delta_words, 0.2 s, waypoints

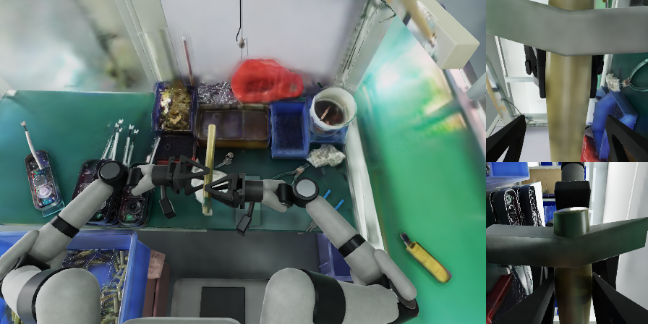R -87 670 263, -100 1 3, -1 -100 0, 30. L -97 669 302, 100 1 -1, -1 100 0, 69. Camera 1108, 0 89 46, 100 0 0

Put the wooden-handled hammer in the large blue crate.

R left 1 up 2 near 2 ccw 1 close 30 L right 2 up 4 near 2 tipright 1 open 1
